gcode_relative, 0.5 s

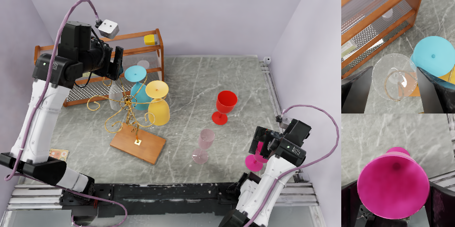R 128 -375 137, 52 -16 -84, -34 -94 -3, 89. L 340 176 379, 75 -34 -57, -43 -90 -4, 71. Camera -189 -3 949, 51 -2 -86, -1 -100 2

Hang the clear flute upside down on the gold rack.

T1 G91 G1 X0.2 Y-0.9 Z2.2 A-1.2 B-0.2 C1.1 S89.9
T2 G91 G1 X-24.3 Y8.1 Z-5.2 A-1.5 B-1.1 C-0.3 S56.7
